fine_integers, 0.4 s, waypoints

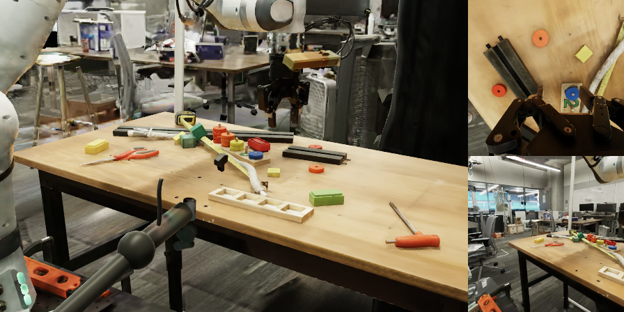R 695 -163 105, 0 -2 -100, -93 36 -1, 60. Camera -446 -809 437, 78 54 -30, 57 -82 0
69469,-16252,10523,17669,-25853,290,5978

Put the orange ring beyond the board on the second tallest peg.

69713,-24385,8960,17840,-25871,28,5897
